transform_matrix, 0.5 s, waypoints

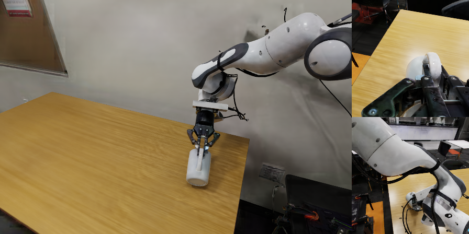R 542 -132 128, -13 87 -47, 98 17 5, 17. Camera 445 384 618, 30 -79 -54, -94 -35 -1
matrix: -0.121 0.984 -0.129 0.542 0.456 0.171 0.873 -0.132 0.882 0.047 -0.469 0.128; gripper: 0.017

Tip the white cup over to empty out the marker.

matrix: -0.006 0.999 -0.032 0.550 0.282 0.033 0.959 -0.129 0.959 -0.003 -0.282 0.117; gripper: 0.000
